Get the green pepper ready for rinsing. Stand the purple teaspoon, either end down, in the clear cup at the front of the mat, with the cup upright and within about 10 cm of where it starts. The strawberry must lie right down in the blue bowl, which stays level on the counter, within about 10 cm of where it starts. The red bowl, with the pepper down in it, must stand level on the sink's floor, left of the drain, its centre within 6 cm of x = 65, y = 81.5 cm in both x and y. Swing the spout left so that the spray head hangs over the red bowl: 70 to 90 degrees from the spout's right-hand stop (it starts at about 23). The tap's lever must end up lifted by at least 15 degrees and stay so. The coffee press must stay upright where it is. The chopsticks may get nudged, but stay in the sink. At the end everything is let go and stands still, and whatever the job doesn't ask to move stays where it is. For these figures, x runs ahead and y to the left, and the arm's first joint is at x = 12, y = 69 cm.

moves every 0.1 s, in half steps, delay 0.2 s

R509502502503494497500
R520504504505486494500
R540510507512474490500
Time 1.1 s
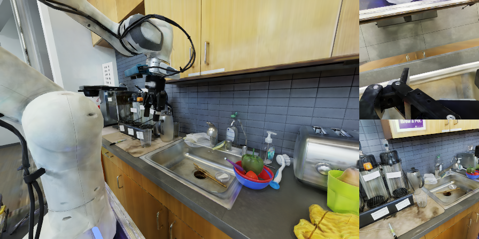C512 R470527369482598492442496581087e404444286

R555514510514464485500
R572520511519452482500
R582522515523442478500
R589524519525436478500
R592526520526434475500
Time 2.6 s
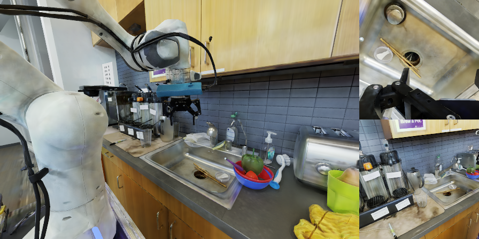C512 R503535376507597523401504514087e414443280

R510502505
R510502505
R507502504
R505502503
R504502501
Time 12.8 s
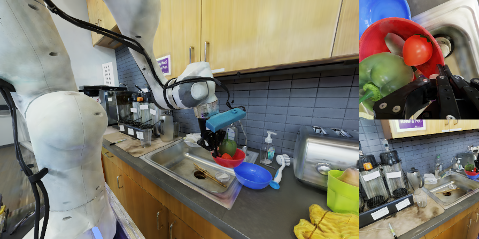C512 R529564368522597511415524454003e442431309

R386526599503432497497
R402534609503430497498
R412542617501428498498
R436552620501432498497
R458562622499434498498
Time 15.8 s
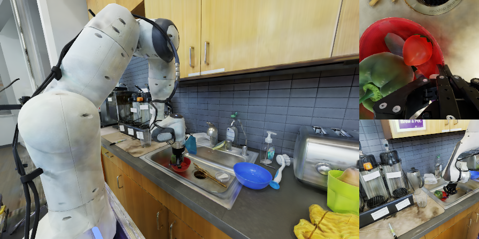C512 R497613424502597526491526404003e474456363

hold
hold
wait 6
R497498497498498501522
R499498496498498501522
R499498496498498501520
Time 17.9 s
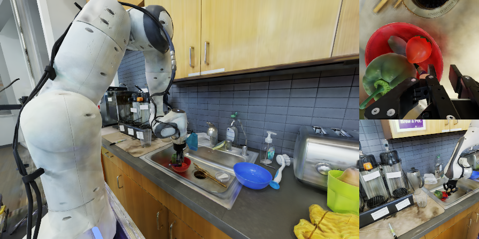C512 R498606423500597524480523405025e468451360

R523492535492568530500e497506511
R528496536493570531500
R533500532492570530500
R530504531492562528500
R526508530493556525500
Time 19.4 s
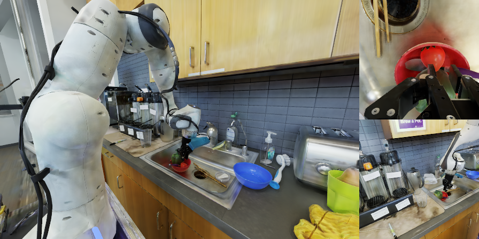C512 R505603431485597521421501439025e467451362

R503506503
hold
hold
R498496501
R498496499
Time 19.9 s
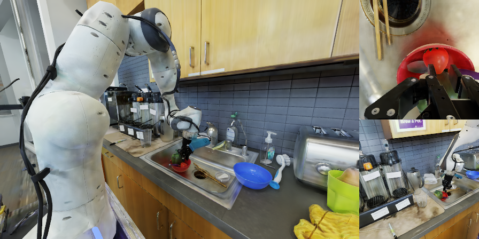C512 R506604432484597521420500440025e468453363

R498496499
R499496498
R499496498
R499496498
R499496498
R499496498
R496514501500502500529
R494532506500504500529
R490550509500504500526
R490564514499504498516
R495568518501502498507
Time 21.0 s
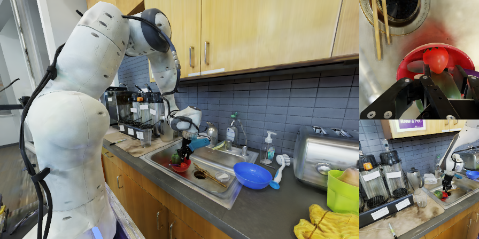C512 R505606431483596521419499441046e468454364

R498566520
R500560521
R502554520
R505540517
R507528515
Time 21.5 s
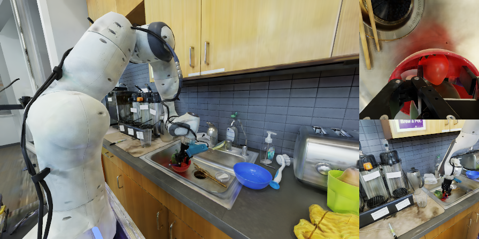C512 R502615433483597520418498443053e470459369

R508520512
R507514510
R506512506
R505508503
R504504501
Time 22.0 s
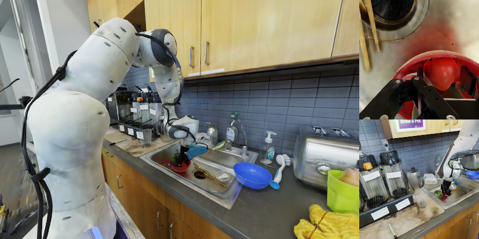C512 R502618434485597521419499442053e472462370

hold
hold
hold
hold
hold
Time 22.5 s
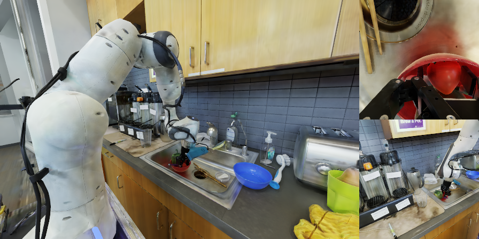C512 R503619435485596522419500442053e473463370

hold
hold
R499498498500500500460
R499496498500500500460
R499496498500500500460
R499496498500500500460
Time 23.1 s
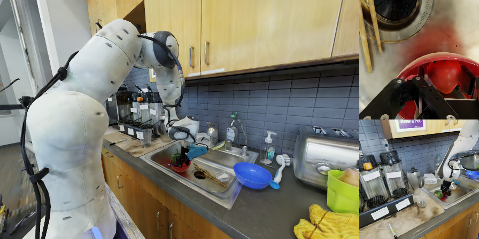C512 R503619435485596522419500442042e473463370

R499496498498500501460
R499496498498500501460
R501478496498508501460
R501460496498514501490
R503428491498526501490
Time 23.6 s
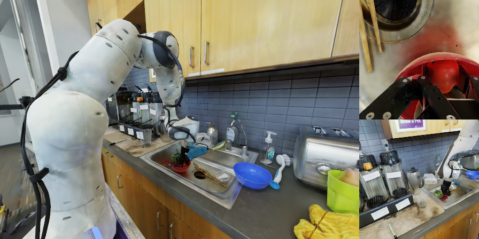C512 R503618435485596522419500442041e472462370

R499400484498534501490
R486392462496548501490
R474392443494556502490
R462406417492568502490
R458418402490574501490
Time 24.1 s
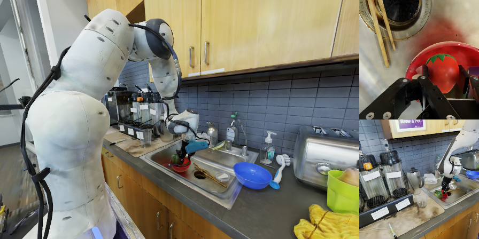C512 R506605434491596525408501461041e466454365

R466424389490578501490
R475424382491580498490
R506418377494574500490
R531412374494568500490
R561406371496560501490
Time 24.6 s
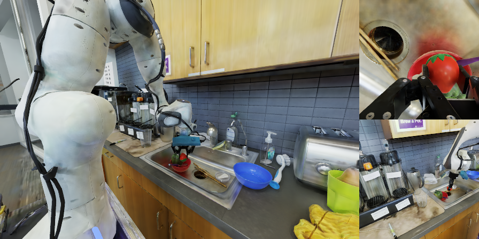C512 R504593418502598521400500507041e455442353

R578404372497554503490
R585408374498550507490
R591414378498548509490
R603428385498542507490
R615442390498538507490
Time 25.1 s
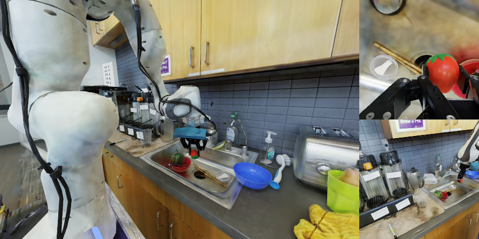C512 R522576396510598517409502541041e452434335

R633464401497532505490
R646480410495528504490
R655498419495520504490
R662514428493516504490
R650524438491512505490
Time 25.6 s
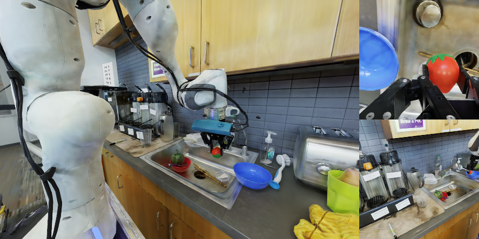C512 R546567377513598518420500559041e454434328

R638530445491510505490
R609530461491508505490
R586526472493506504490
R554520486495502504490
R532514495495500506490
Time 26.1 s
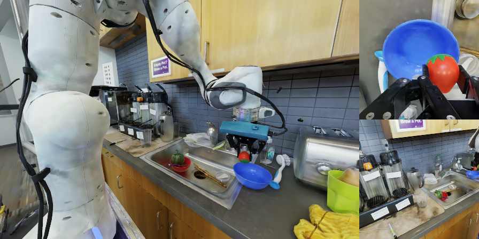C512 R568569366514598515425501566041e464438337

R516510499
R510508499
R508506498
R506506498
R506506498
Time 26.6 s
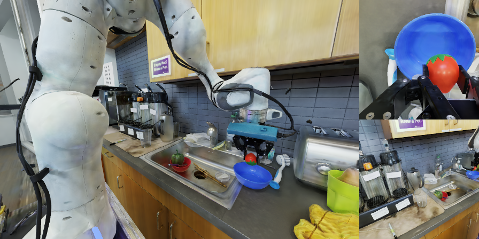C512 R571570366513598513425501566041e467441340

R504506499
R502504499
hold
hold
hold
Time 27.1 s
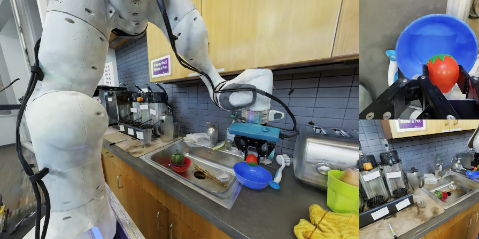C512 R572571366511599513425500566041e468441341

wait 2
R500514500
R500530500
R502556499
R506576498
R510580497
R513576496
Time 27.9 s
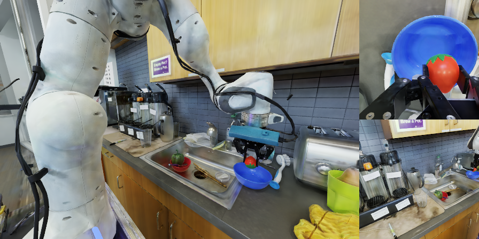C512 R571576366509599514424498565041e471443343

R516562497498500494490
R516548497498500494490
R516528497498500494490
R514514498498502494490
R514504498500502494490
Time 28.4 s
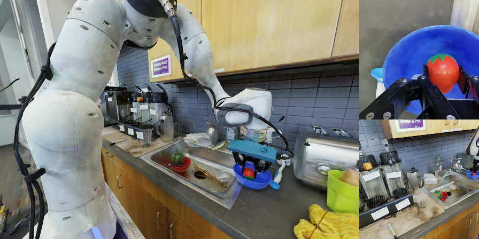C512 R571587366509599514424498565041e476448347

R512498498500502494490
R511498497500502494490
R510498497498502494490
R506500498
hold
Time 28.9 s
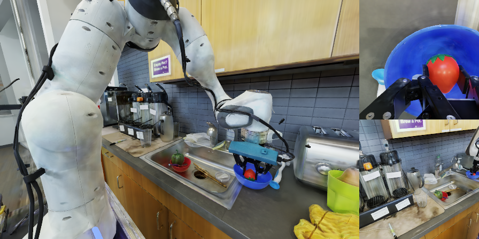C512 R572588366510599514424499566041e477449348

hold
hold
hold
hold
hold
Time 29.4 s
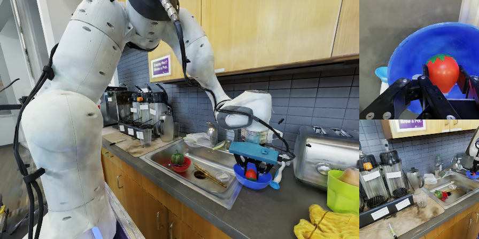C512 R573588366511598513424500566041e477449348

hold
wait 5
R499498498500500500516
R499496498500500500516
R499496498500500500516
R499496498500500500510
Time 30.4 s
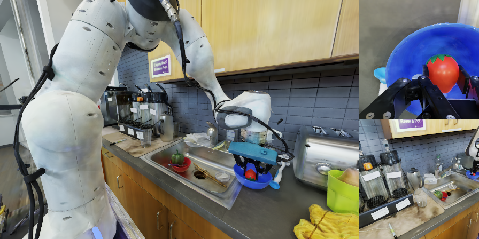C512 R573588366511598513425500566046e477449348

R499478496
R497458497
R493422496
R484392495
R457384505
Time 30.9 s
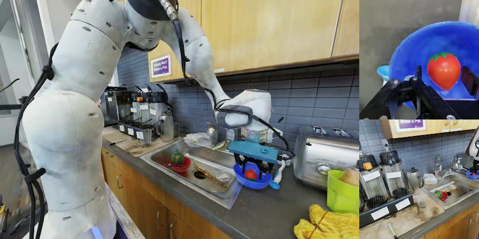C512 R574585365513598512425502566057e474447346

R433388514
R392422535504500505500
R361456551502500506500
R334484565502500506500
R323496571
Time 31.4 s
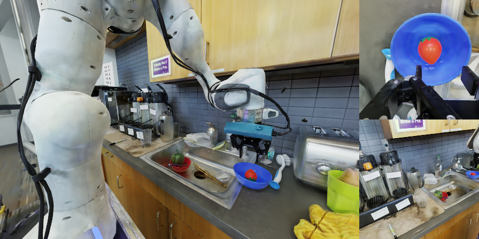C512 R565568370513598512426502567057e463439338

R324504574501502502500
R327506578
R333512584502502501500
R341518590502504499500
R351530593
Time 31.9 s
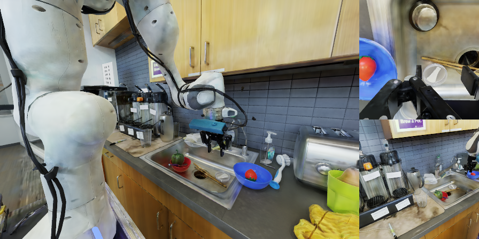C512 R533570385511599511427501568057e453433329

R358540596500504500500
R366548595498504501500
R373554597496504501500
R389566594496504499500
R401578593496504499500
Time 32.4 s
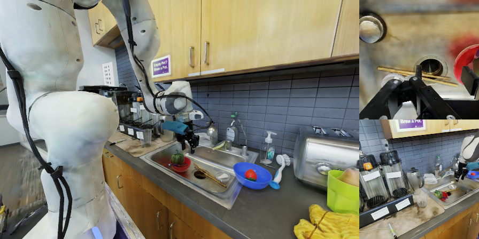C512 R504577404510599512429498570057e448433333

R421586583495504497500
R436588578496504499500
R460578567
R476566558
R494546542
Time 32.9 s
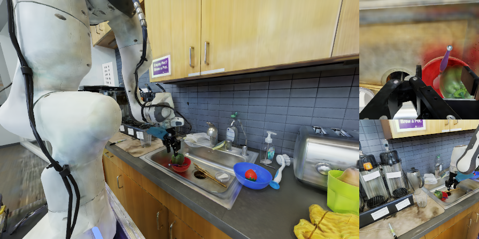C512 R485589418510599512430499572057e447437346

R502528529
R506516521
R505510517
R505508515
R504508513
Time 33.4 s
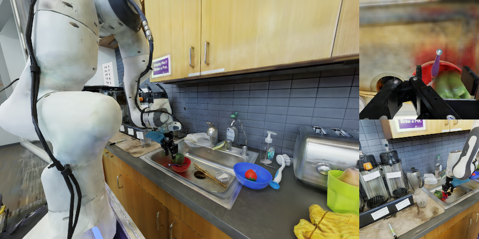C512 R484593421511599511431499572057e447440354

R503508511
R502508506
R502506501
hold
R503498497
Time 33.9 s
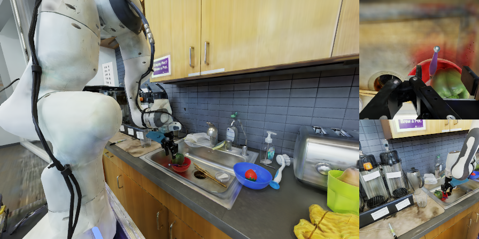C512 R484595423511599511431500572057e447441356

R501496498
R501496496
R499496496
R497496497
R498496499
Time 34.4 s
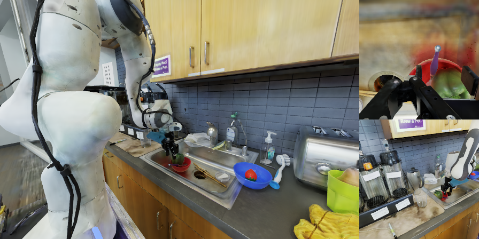C512 R485595423511599510431500572057e447441356

R498496499
R499496498
R499496498
R500506500504498493480
R502518501510498486480
R505540503520496477482
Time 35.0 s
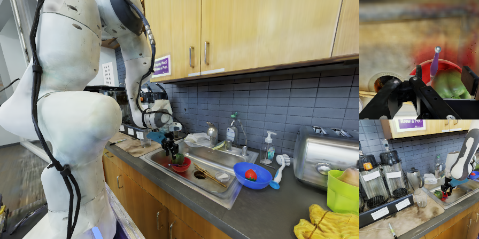C512 R485595423510599510431500572054e447442358

R504562501527494471493
R504576499523496474500
R509580502516496478500
R516570505510498484500
R522558512507500489500
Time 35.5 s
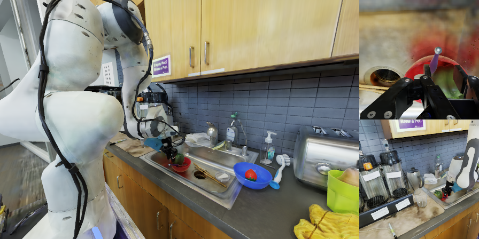C512 R484602424521595523429499570036e444447366

R521538514506500492500
R517522516505500494500
R512512513505500494500
R509506510505500496500
R509506508505500496500
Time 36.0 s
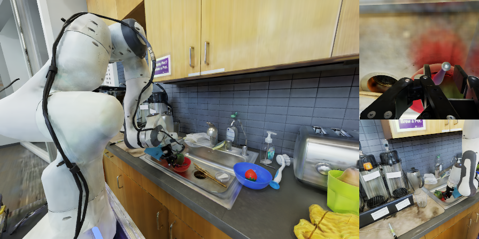C512 R486609425524594524429501570036e444454374

R508506506
R507506504
R505506503
R504504501
hold
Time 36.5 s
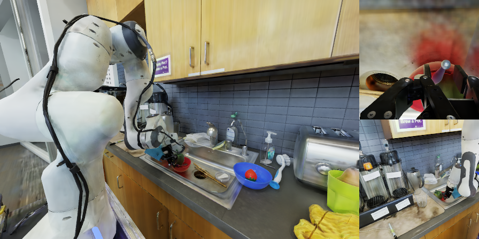C512 R487610425525593525429500570036e444455375

hold
hold
hold
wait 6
R498496499500500500464
R498496499500500500464
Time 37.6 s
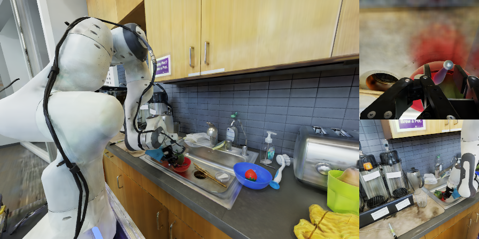C512 R487610426526593526429500570036e444456376

R498496499500500500466
R498496499500500500477
R498496499500500500487
R498496499500500500489
R498488488500500500489
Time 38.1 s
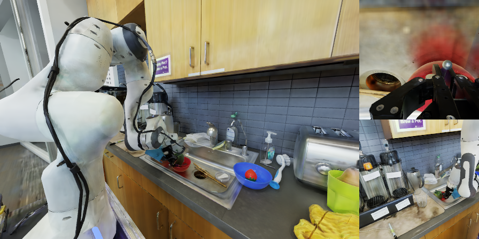C512 R487610426526593526429500570011e444456376

R501482475500500500489
R502464464495500504490
R504448457492500509490
R506426458484498515490
R509406460480498523490
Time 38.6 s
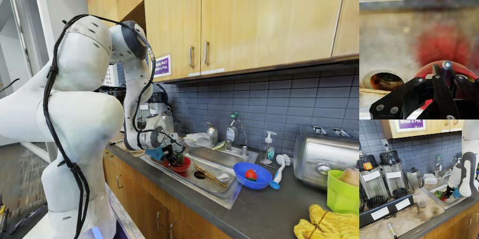C512 R488607423526593524430501571011e444452371

R511376474474508531490
R512350484474516537490
R499328511474528539490
R487318531476538539490
R454334554483548532490
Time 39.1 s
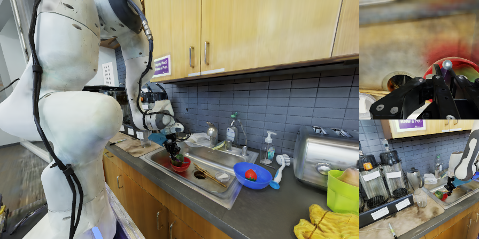C512 R490589418510599507437501578011e447439352

R429356568487556525490
R411380577489560520490
R399394581490562516490
R398398585491564513490
R398396585493564512490
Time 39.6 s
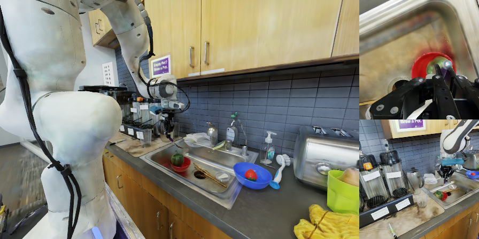C512 R477560430493600501467497594011e443433336

R401394587493564512490
R403392586493566512490
R403398586494566514490
R401404587496566516490
R413424577496560516490
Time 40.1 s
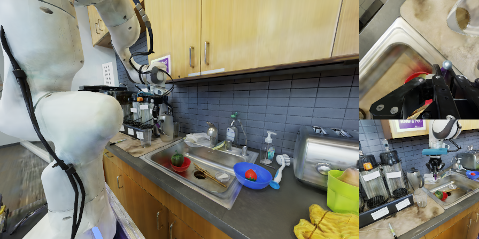C512 R456541446485599504508497600011e440432335

R424440567496554514490
R447460552497544511490
R462474541497534509490
R482488529495522506490
R494496523497512503490
